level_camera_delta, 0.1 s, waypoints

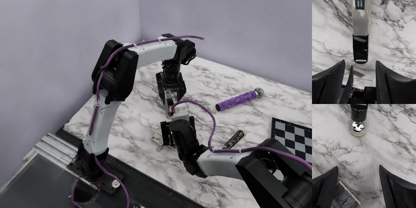R 76 694 407, -12 45 89, 98 -8 17, 71. L 57 640 521, -2 100 5, 99 1 13, 54. Camera 726, 0 79 61, 100 1 0

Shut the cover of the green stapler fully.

R497465511512503509501 L501497501499501500500
